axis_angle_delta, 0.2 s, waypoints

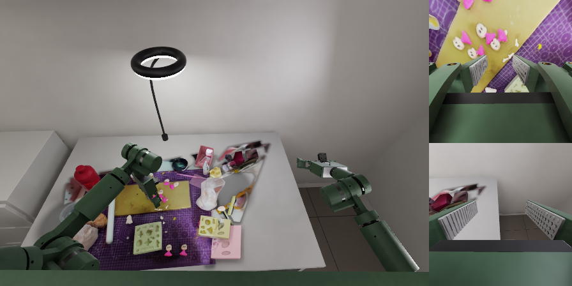R 671 -429 174, 75 -2 -66, -2 -100 2, 85. L 526 261 62, 0 0 -100, -69 -72 0, 50. Base. Camera 114 -2 905, 67 -1 -74, 0 -100 1

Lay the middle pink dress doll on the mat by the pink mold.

right position: 0.0 0.0 0.0
left position: 3.0 2.4 -0.5; rotation: -0.01 0.01 1.00 6.3; gripper: 5.1
base: 0.0 0.0 0.0
